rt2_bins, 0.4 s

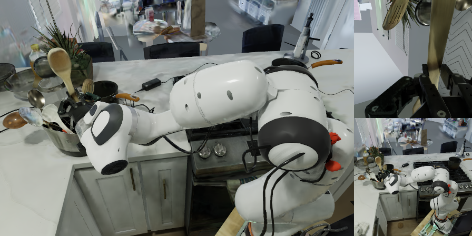R 686 190 325, 96 -25 10, 25 97 -3, 22. Camera 6 438 756, 50 -58 -65, -75 -66 0

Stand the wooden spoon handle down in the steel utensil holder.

0 141 124 115 123 106 128 255
